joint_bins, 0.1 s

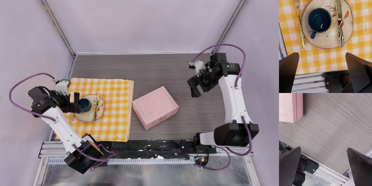R joints -4 78 86 -78 -16 -36, 256 -293 230, 32 25 -91, 58 -81 -2, 86. L joints 44 56 63 -69 31 43, 185 393 212, 65 -9 -76, -13 -99 1, 86. Camera -168 20 947, 50 1 -87, 0 -100 -1

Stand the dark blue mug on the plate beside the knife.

done
